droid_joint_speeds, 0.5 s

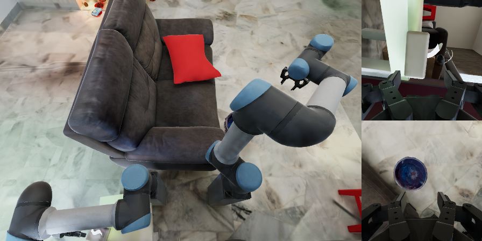R joints -225 -85 100 -112 -90 0, 479 -541 870, 9 -9 -99, -71 -71 0, 50. L joints -84 -3 58 -59 -73 86, -249 647 363, -19 -98 -7, 8 -9 99, 69. Camera -155 47 1612, 48 0 -87, 0 -100 0

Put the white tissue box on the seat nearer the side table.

[0.00, 0.00, 0.00, 0.00, 0.00, 0.00, 0.41, -0.01, 0.06, -0.05, 0.05, 0.02, 0.05, 0.18]
